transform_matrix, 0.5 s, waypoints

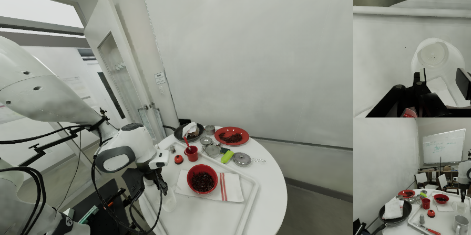R 362 -130 134, -2 -4 -100, -2 100 -4, 40. Camera 304 -470 592, 55 74 -38, 71 -66 -25
matrix: -1.000 -0.016 -0.021 0.362 -0.015 0.999 -0.038 -0.130 0.022 -0.037 -0.999 0.134; gripper: 0.040

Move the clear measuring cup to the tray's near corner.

matrix: -1.000 0.007 0.008 0.365 0.007 0.997 -0.080 -0.090 -0.009 -0.080 -0.997 0.139; gripper: 0.039
